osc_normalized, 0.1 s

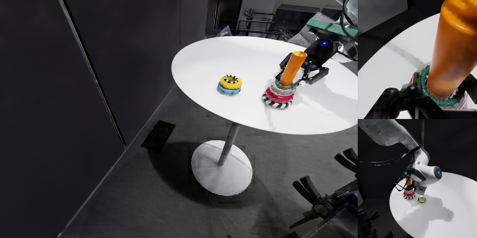R 547 -12 87, 0 77 -64, 100 -1 -1, 64. Camera 272 544 403, 63 -30 -72, -43 -90 0

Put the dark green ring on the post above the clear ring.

[0.003, 0.001, 0.000, 0.000, 0.000, 0.000, 0.47]
